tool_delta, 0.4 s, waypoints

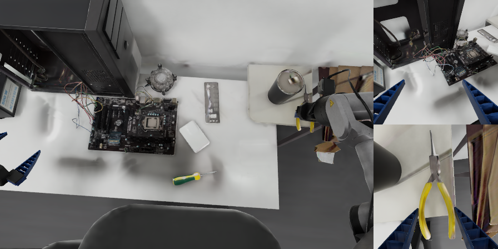R 415 839 240, 4 98 20, 99 0 -17, 62. L -434 642 109, 36 58 73, 89 2 -45, 101. Camera 886, 0 97 25, 100 0 0

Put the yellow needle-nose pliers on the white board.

R503497511500500499459
